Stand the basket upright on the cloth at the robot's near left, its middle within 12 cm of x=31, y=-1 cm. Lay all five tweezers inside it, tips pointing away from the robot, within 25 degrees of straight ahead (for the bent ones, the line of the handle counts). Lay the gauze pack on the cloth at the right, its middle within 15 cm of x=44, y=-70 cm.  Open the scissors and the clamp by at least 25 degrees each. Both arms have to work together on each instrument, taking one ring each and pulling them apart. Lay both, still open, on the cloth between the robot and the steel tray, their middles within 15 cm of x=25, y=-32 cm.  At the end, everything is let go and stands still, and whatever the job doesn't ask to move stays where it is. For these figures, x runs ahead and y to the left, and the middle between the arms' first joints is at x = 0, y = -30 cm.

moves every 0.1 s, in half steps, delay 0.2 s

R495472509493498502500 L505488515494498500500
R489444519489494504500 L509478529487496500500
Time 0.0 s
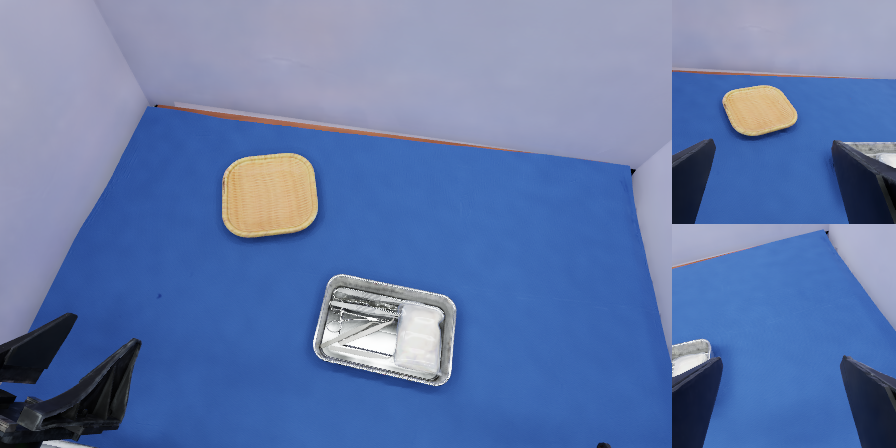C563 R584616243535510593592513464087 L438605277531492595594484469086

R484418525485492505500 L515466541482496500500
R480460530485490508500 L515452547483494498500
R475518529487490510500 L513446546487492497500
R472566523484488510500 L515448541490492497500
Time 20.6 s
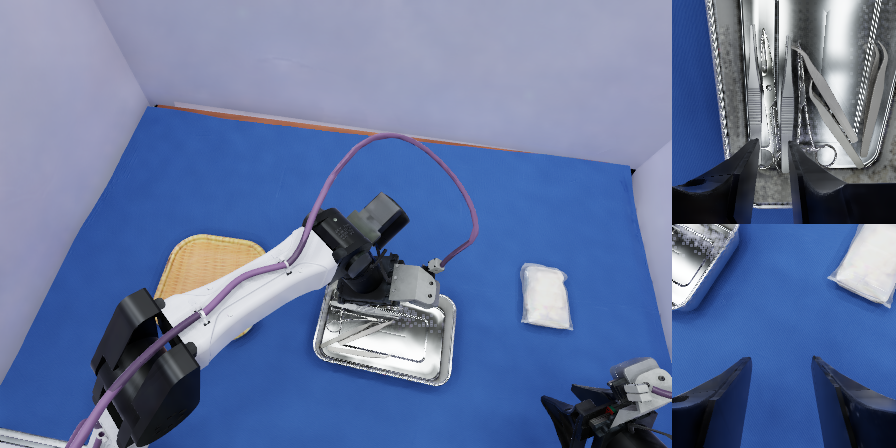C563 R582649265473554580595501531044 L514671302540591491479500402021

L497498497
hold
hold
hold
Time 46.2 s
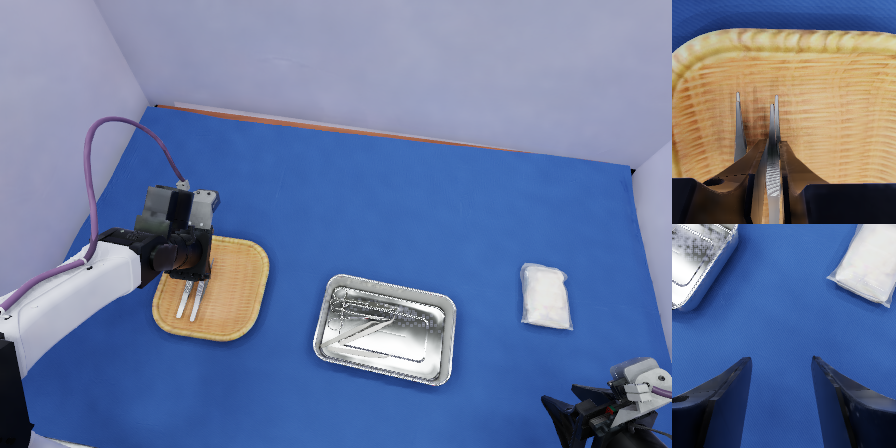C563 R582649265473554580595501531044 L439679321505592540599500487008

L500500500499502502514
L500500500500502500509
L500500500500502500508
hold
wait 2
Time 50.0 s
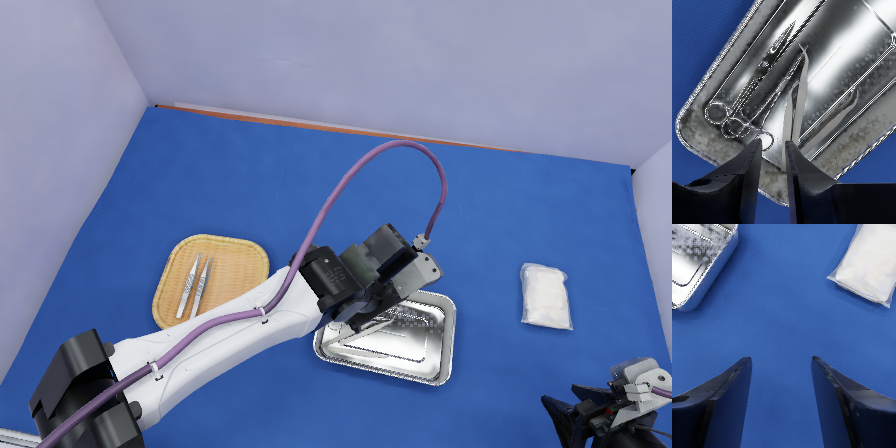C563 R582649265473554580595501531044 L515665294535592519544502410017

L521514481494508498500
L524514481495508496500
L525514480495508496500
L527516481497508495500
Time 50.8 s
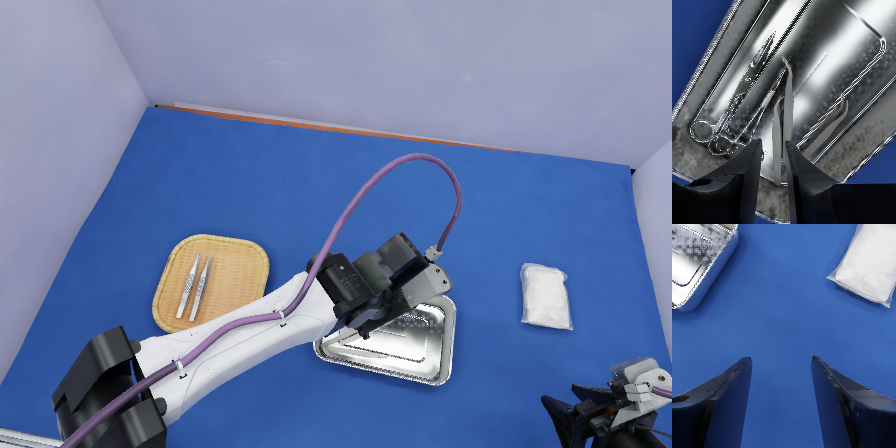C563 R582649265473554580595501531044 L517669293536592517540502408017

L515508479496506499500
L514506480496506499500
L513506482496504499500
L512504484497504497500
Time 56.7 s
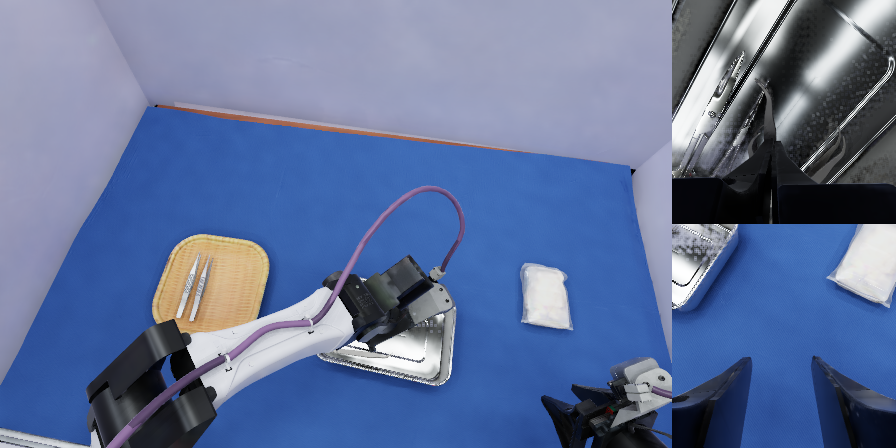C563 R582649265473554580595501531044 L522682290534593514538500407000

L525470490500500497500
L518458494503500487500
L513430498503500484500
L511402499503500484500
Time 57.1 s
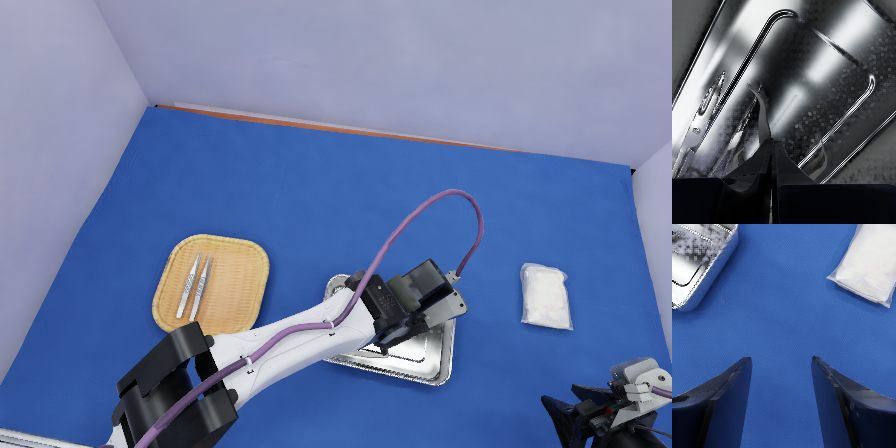C563 R582649265473554580595501531044 L524682288531594513537501407000

L509364502503500487500
L509324508506500484500
L516330512507500480500
L516358512508500478500
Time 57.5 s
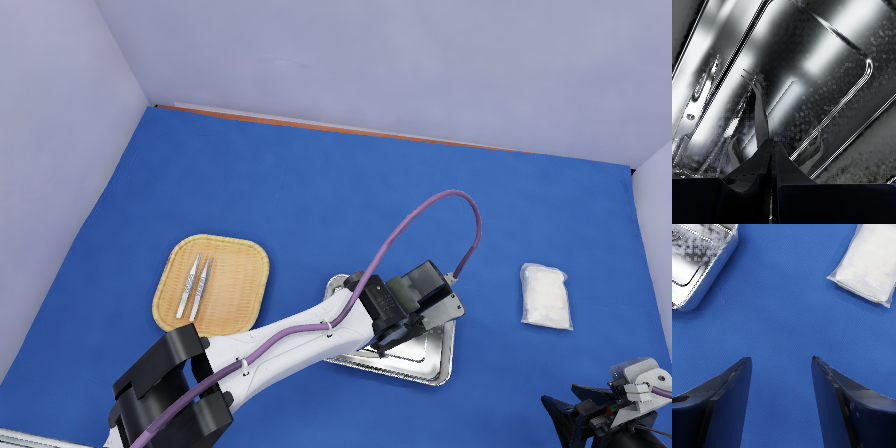C563 R582649265473554580595501531044 L523675288528595511538500407000

L484382515508490481500
L456396523506478484500
L462402526507478482500
L449410535510474482500
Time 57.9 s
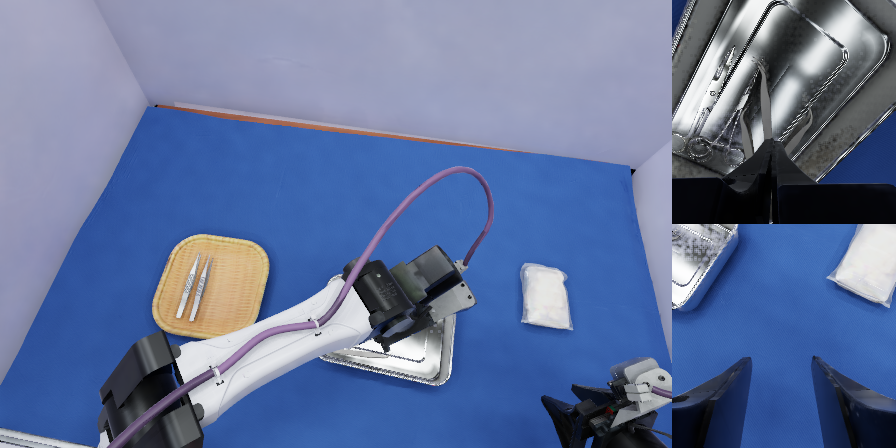C563 R582649265473554580595501531044 L521667287529595512540499408000

L441424544513470482500
L424442546510466485500
L425442554514462483500
L431438562517462480500
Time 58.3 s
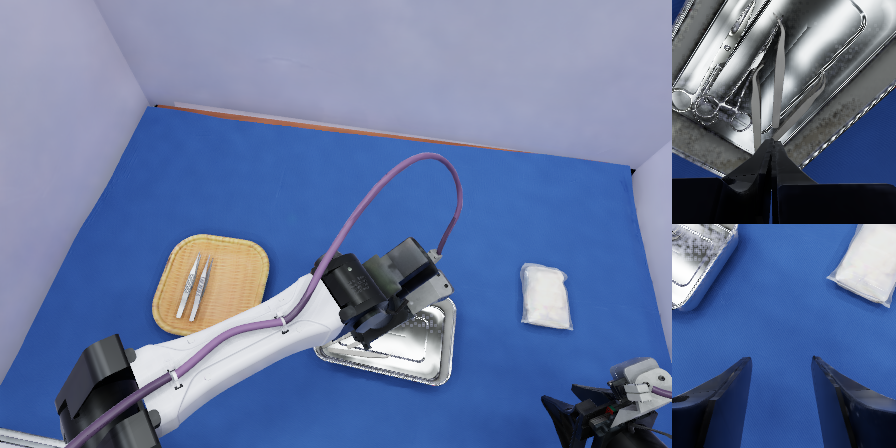C563 R582649265473554580595501531044 L511665288526596512550498413000

L434438562521462479500
L435440560521464479500
L434442559521464481500
L434446562521464481500
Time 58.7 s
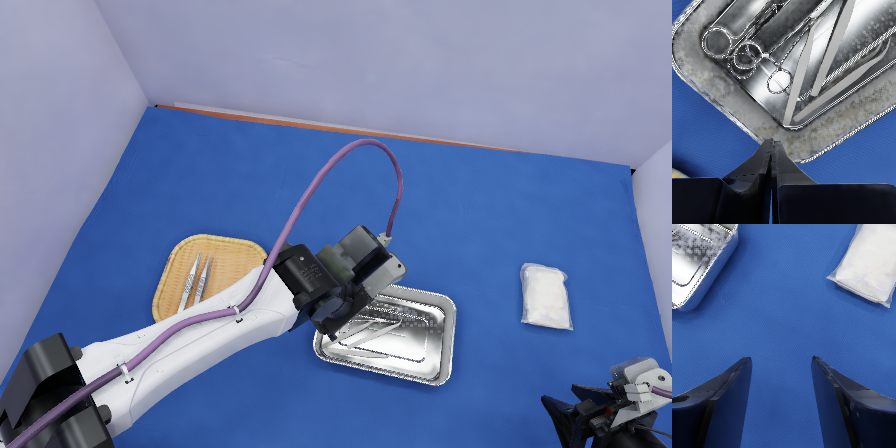C563 R582649265473554580595501531044 L495666292522596517566498425000

L431450562521462484500
L429456561521462484500
L427458561521462484500
L427462561523464485500
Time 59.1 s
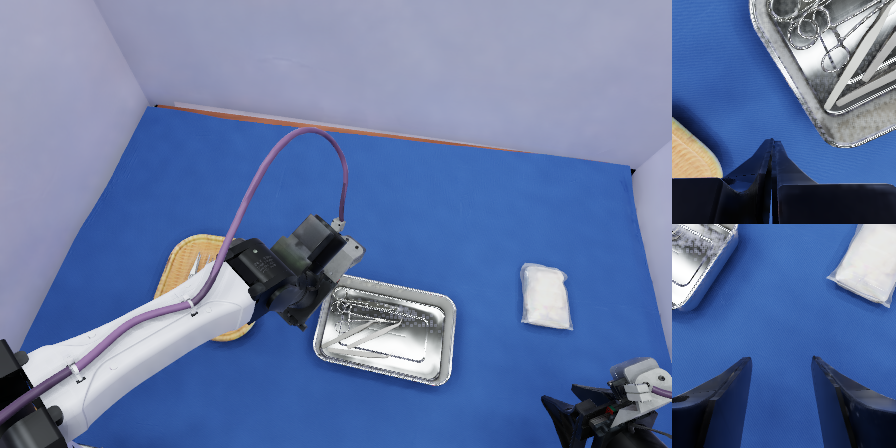C563 R582649265473554580595501531044 L484666296519596521576499435000

L427464561523464485500
L428466562523464488500
L428468562523464488500
L427468564525464490500
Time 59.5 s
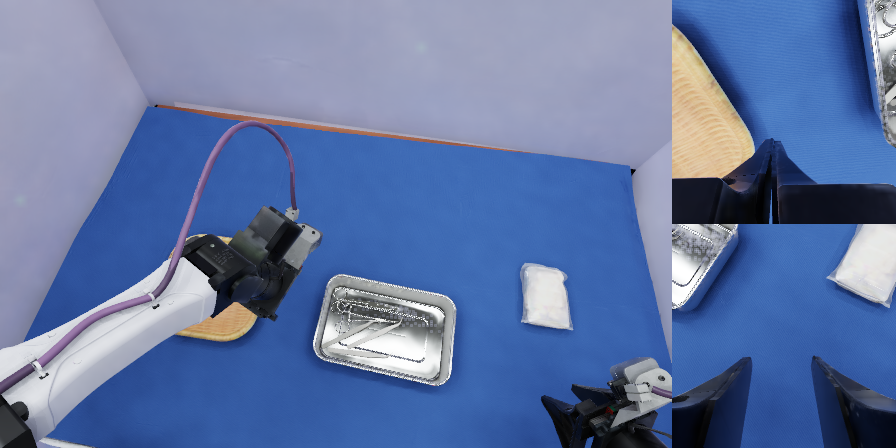C563 R582649265473554580595501531044 L471669300515596524586499449000

L424470564525464490500
L423470565526464491500
L423470565526466491500
L424474564525466492500
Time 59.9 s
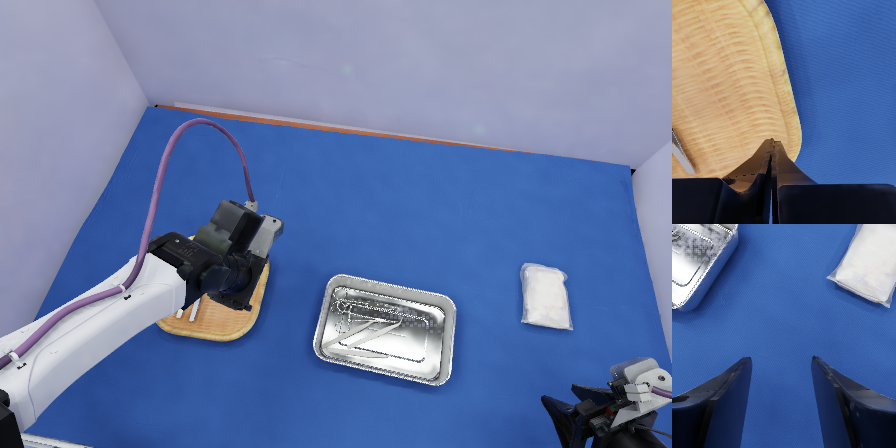C563 R582649265473554580595501531044 L459672305510596527594500465000

L429474561525466492500
L448470558525474495500
L464478551525482495500
L478484547525488495500
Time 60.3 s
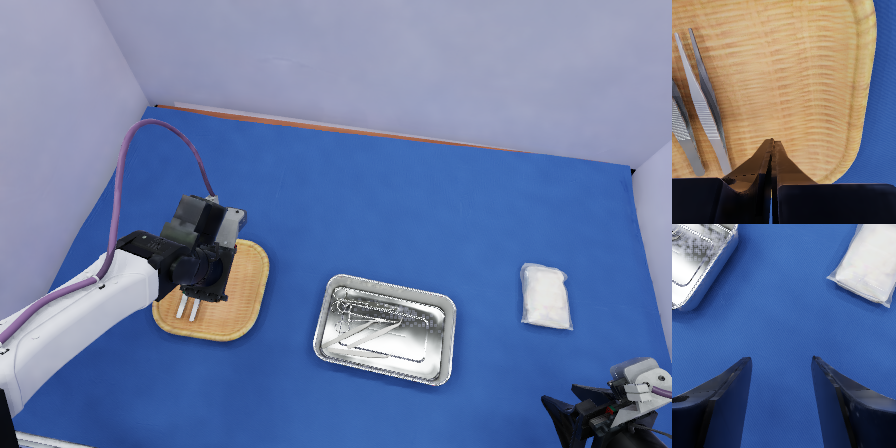C563 R582649265473554580595501531044 L447676309505596529598500482000

L482492543522490495500
L485486542521492497500
L491484545521494497500
L495488543521496497500
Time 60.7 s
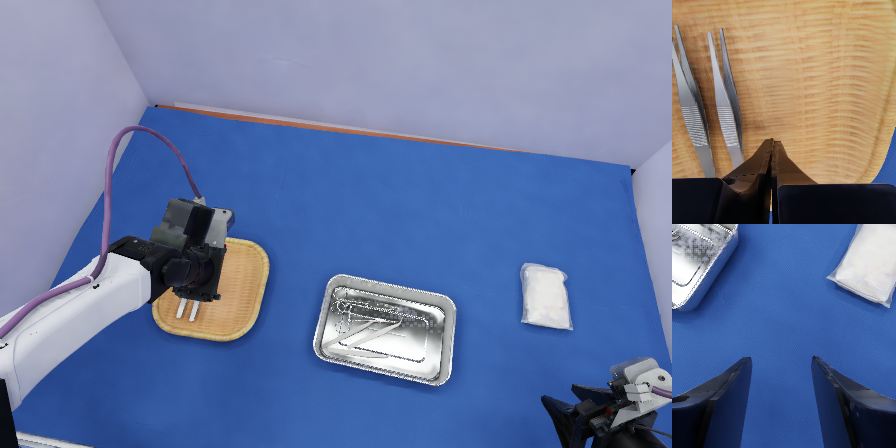C563 R582649265473554580595501531044 L444678309505595531599500484000

L494492537518496497500
L494494534518496497500
L494490537518496497500
L494490537518496497500
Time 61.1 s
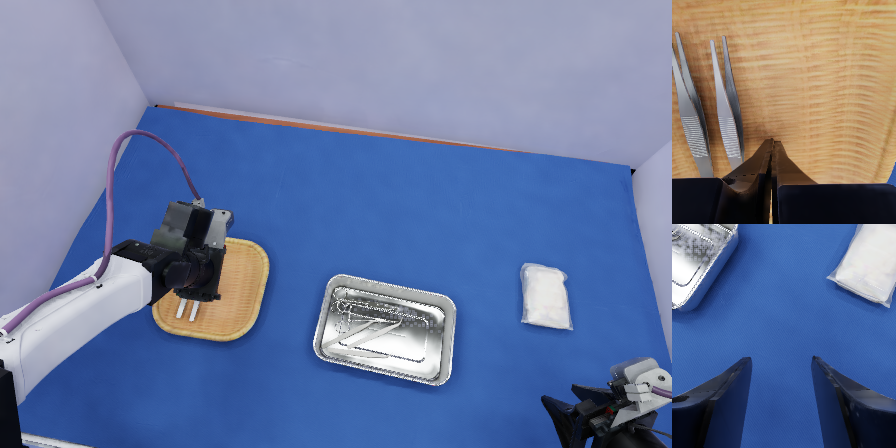C563 R582649265473554580595501531044 L444681310505595532599500484000

L495486540518496497500
L494480537518496497500
L494480537518496497500
L494482537517496499500
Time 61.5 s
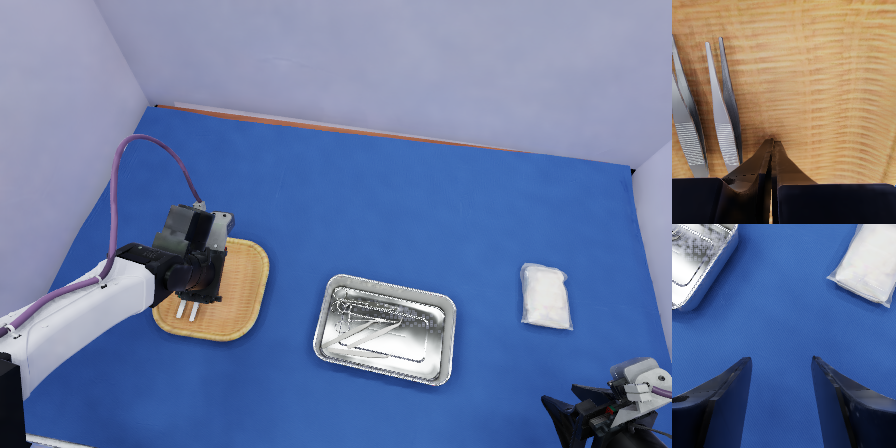C563 R582649265473554580595501531044 L445682310505594532599500484000

L494482537517496499500
L494480537517496499500
L494480537517496499500
L494480537517496499500
L494480537517496499500
L494452534517496499500
L494422532517496499500
L497392529517496499500
L499364528518496497500
L525360526522506495514
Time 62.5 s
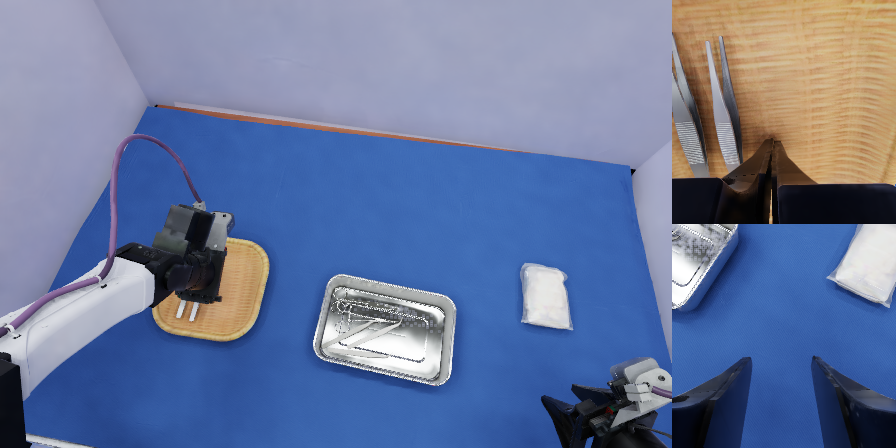C563 R582649265473554580595501531044 L444681309505595530599500484000

L545376518521514497506
L567412502517524499506
L583438495514532499500
L588446496518532497500
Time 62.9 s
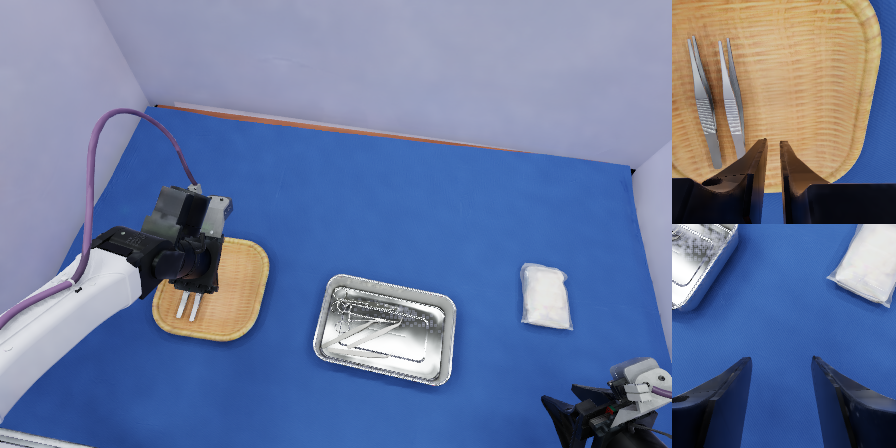C563 R582649265473554580595501531044 L451668309508594533597500477003

L588448505520532496500
L593448511521534494505
L595448515521534494505
L598452515520534496505
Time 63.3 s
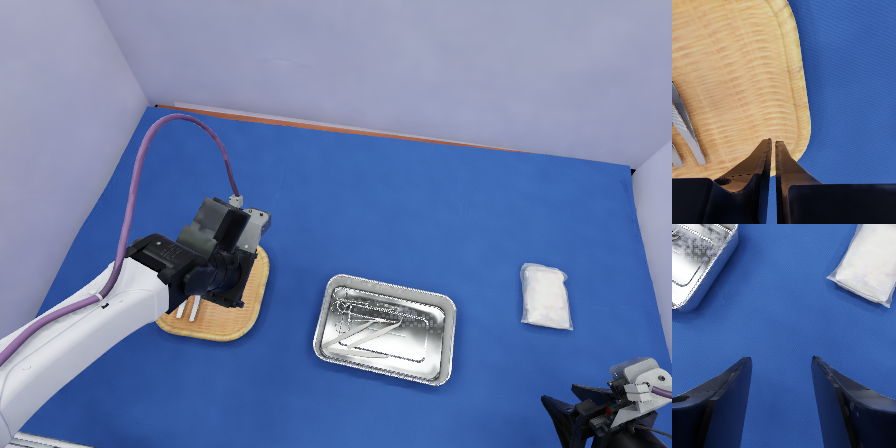C563 R582649265473554580595501531044 L464667304513594531592500460005

L597454512518536494500
L599454511519536493500
L599454511519536493500
L601452508518536492500
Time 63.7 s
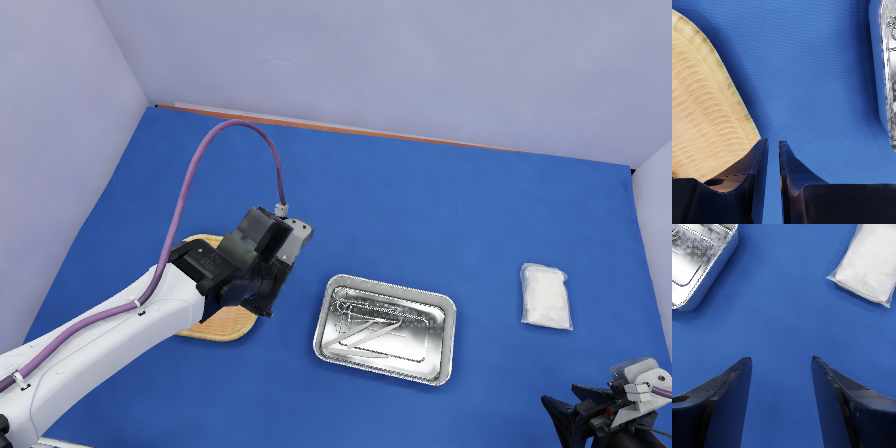C563 R582649265473554580595501531044 L476667301518594530584501446008

L606452509518536492500
L605450506516538490506
L605452503516538490506
L605452503515538489507
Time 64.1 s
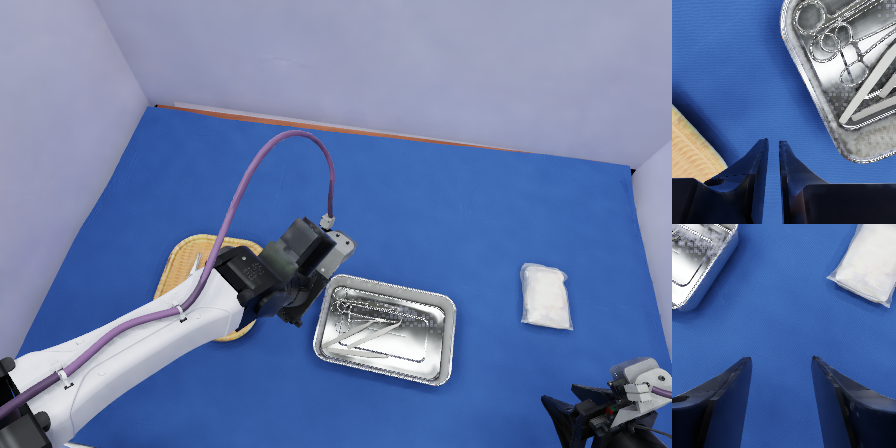C563 R582649265473554580595501531044 L489667298522593528574502432009

L607452502515538489500
L608452500513538488500
L608450497512540489500
L580450502510530488500
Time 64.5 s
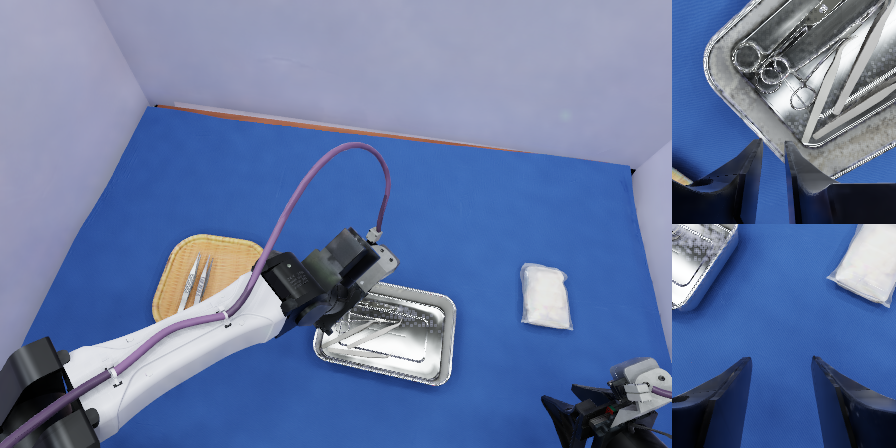C563 R582649265473554580595501531044 L504667295527593525559504419016

L574452503510528488500
L564454502510526488500
L570454505510526488500
L561454505509522487500
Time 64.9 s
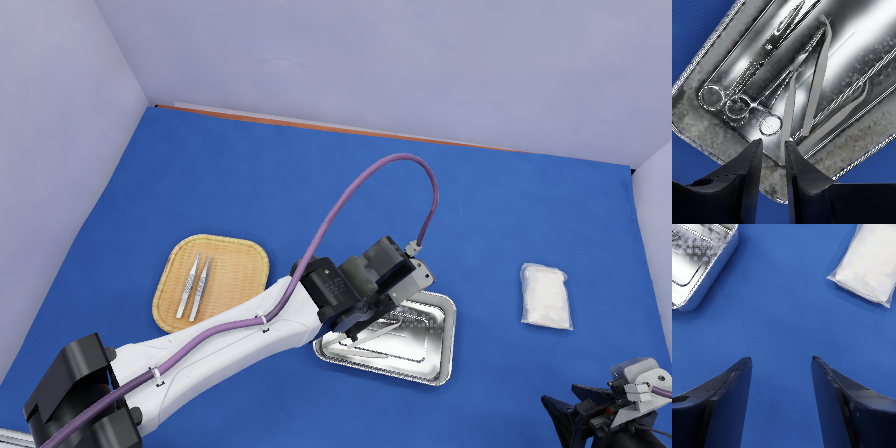C563 R582649265473554580595501531044 L513668293530593522549505413016

L549464508509516487500
L535470512509512487500
L534472516509510487500
L537474516509508484500
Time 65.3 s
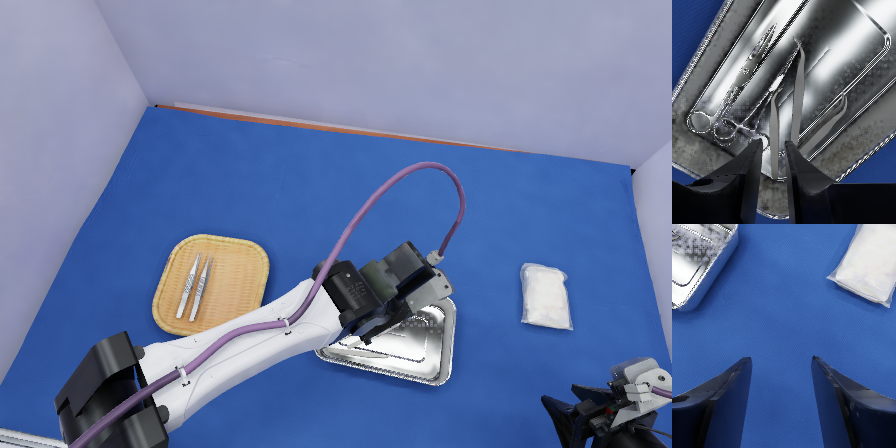C563 R582649265473554580595501531044 L516669292530593520543505410016

L539476515509508484500
L541472517510508482500
L539474515510508482500
L539474515510508482500
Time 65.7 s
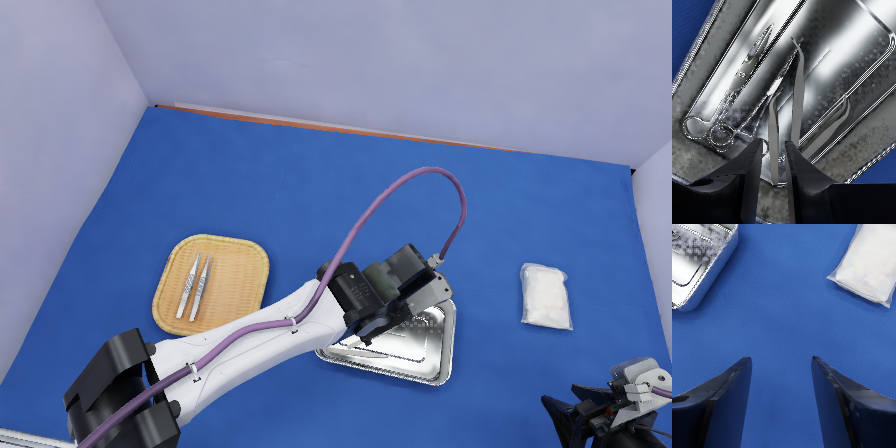C563 R582649265473554580595501531044 L517672292530593519542505409016

L535470514509508484500
L531468513509506484500
L529466512507506485500
L528464513509506484500
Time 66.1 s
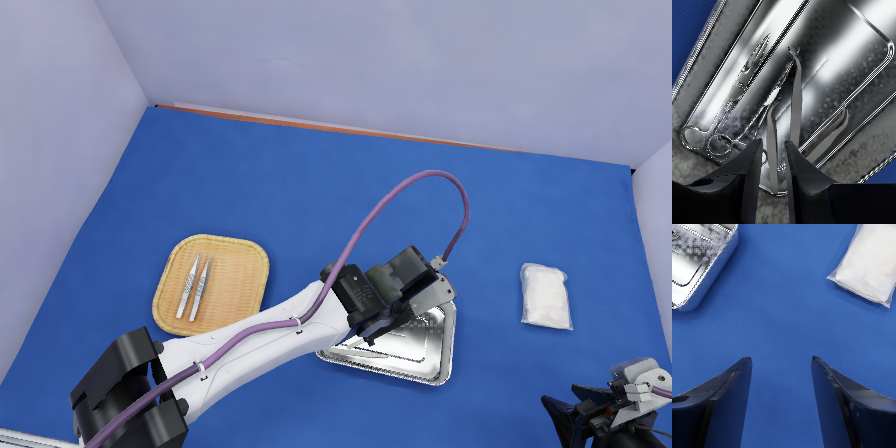C563 R582649265473554580595501531044 L518673292531593519541505409016

L528464513509506484500
L528464513509506484500
L525466511509504487500
L519468508506502490500
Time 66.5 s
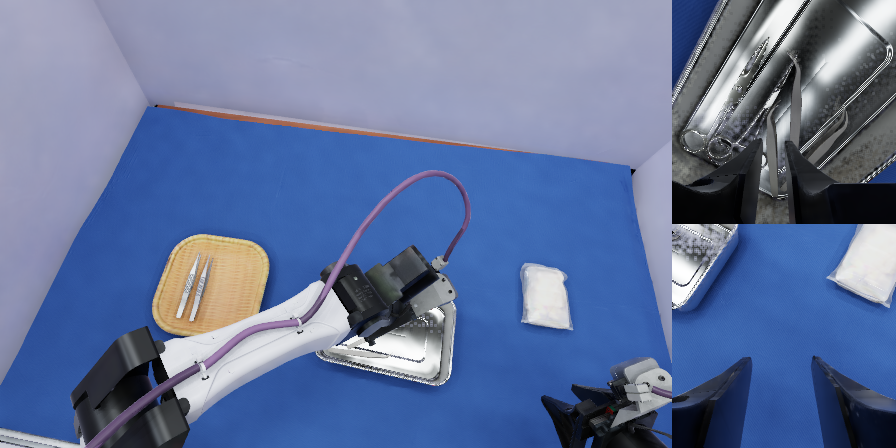C563 R582649265473554580595501531044 L520672293533592520540505408016

L513470506505502491500
L509472505504500493500
L508472507504500493500
L506474505504500495500
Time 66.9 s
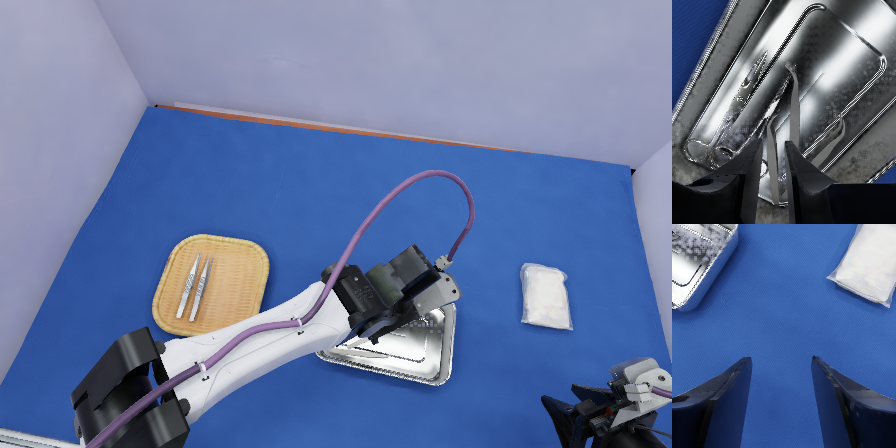C563 R582649265473554580595501531044 L521671293536591521539506408016

L505480504
L502488504
hold
hold
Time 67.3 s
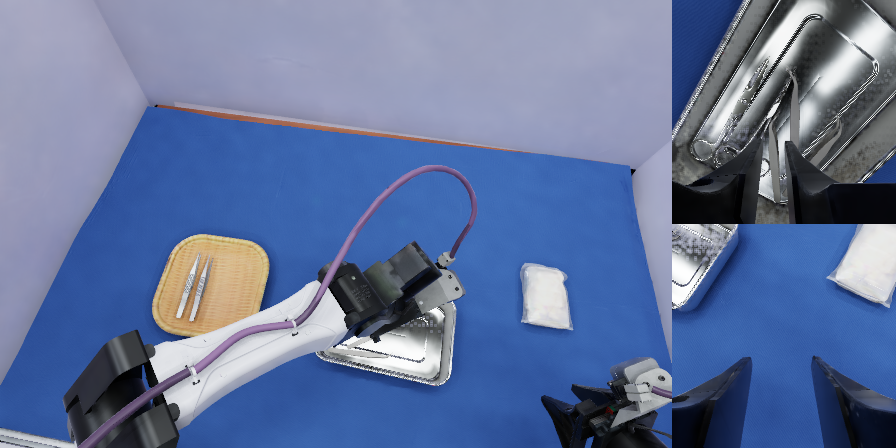C563 R582649265473554580595501531044 L522668294538590522539506408016

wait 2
L496502499
L496504499
L496504499
L496504499
L497504500
hold
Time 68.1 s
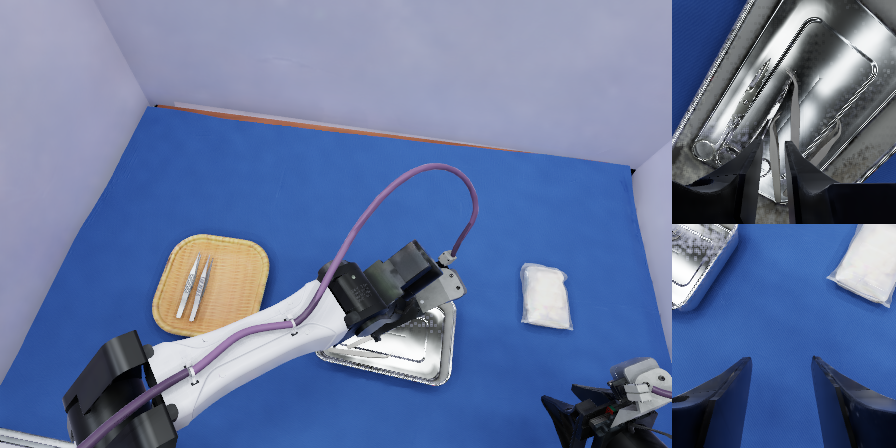C563 R582649265473554580595501531044 L522668294538590522539506408016

hold
L500510484492498501505
L502518467482496503505
L503518469483496501500
L505516473486496501500
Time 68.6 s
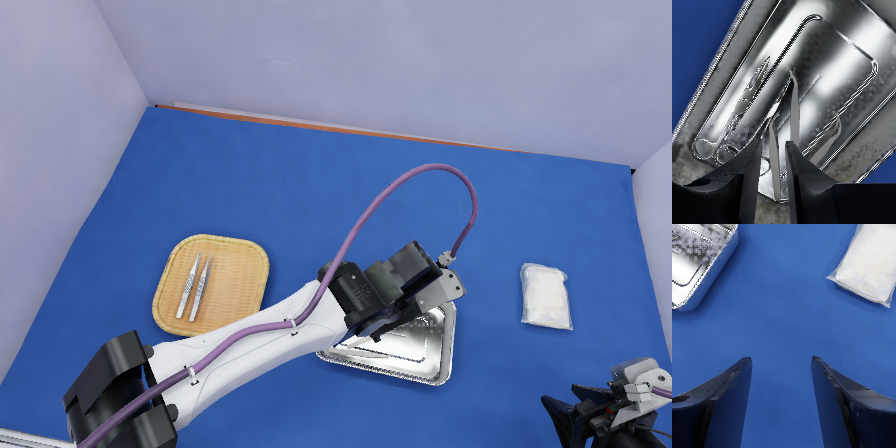C563 R582649265473554580595501531044 L522668293537591520539505408021

L504520480489496501500
L502520486490496502500
L503532487492498501500
L502544489492498501500
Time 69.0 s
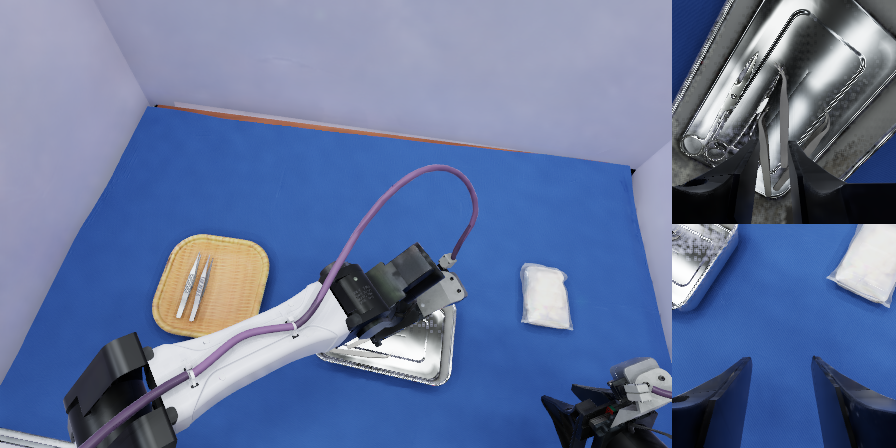C563 R582649265473554580595501531044 L522668291537591519540503408021

L502556489493498502500
L501570490493498502500
L498578490493498505500
L498578490493500505500
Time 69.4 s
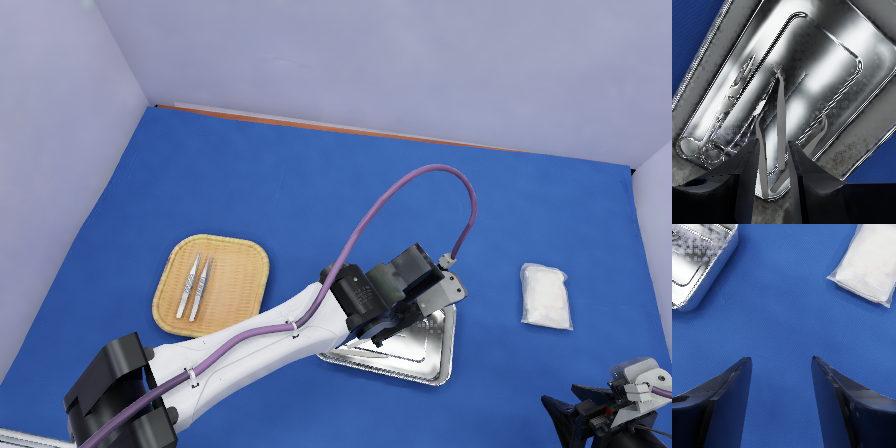C563 R582649265473554580595501531044 L522670291538591518540502408021

L499572492495500503500
L499560492
L499556492
L499556492
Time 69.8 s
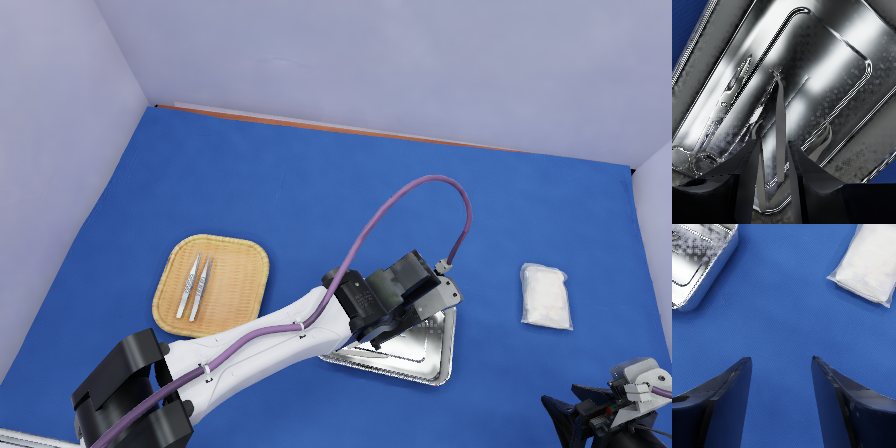C563 R582649265473554580595501531044 L522674291537591518540502408021

L498560490495500503500
L493566489493500505500
L493562489493500505500
L493554489493500505500
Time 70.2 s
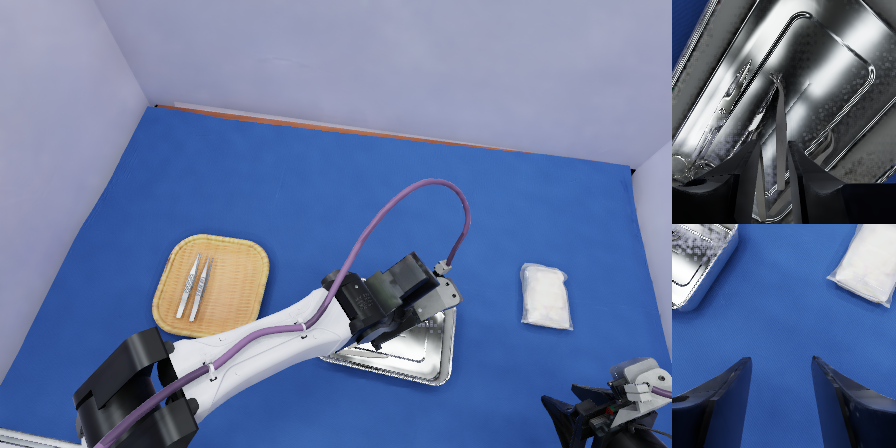C563 R582649265473554580595501531044 L523677291538591518540502408021

L493548489493500505500
L493544489493500505500
L493544489493500505500
L493544489493500505500
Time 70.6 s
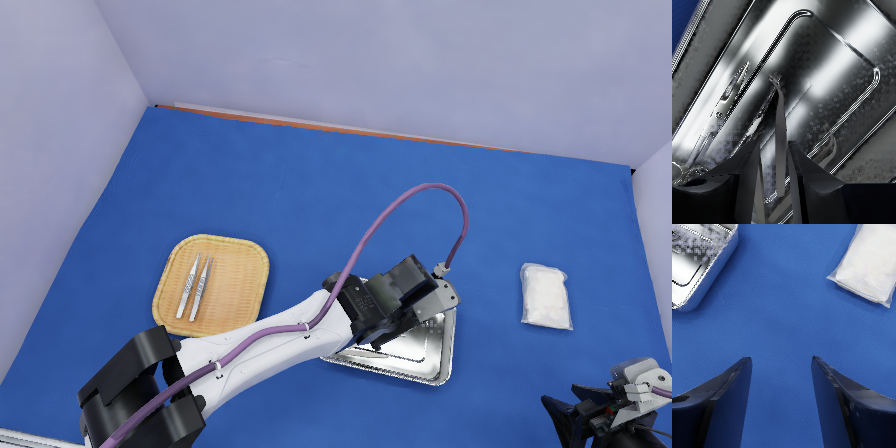C563 R582649265473554580595501531044 L523678291538591518540501408021

L493540489493500505500
L494526492
L500508497
hold
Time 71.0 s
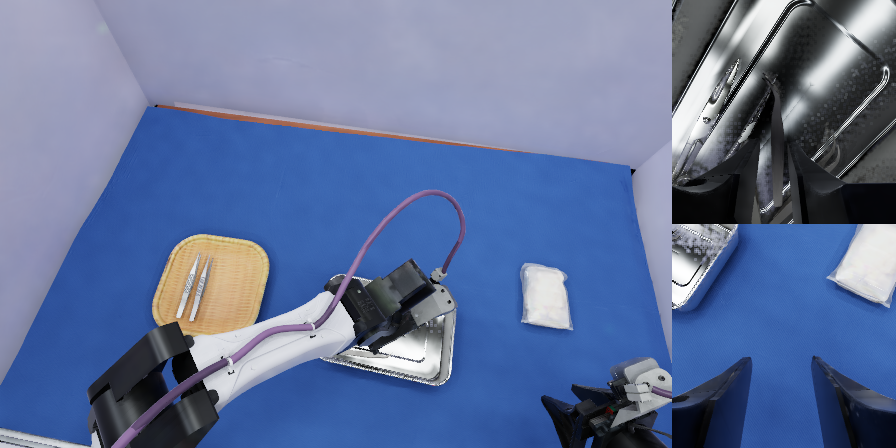C563 R582649265473554580595501531044 L522683290536592516540500408021

hold
L501500498
L498498499
L498498499500498500479
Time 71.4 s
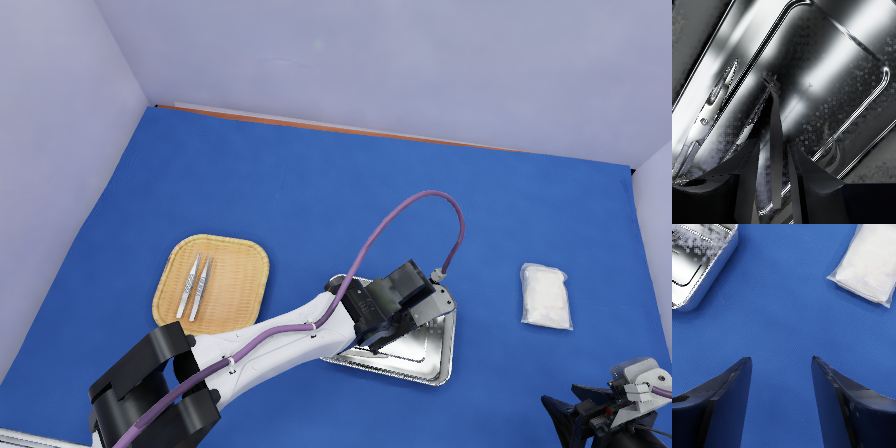C563 R582649265473554580595501531044 L522683290537592516540500408021

L498498499502498501479
L497500500502500501487
L496500502502500501492
L496500502502500501492
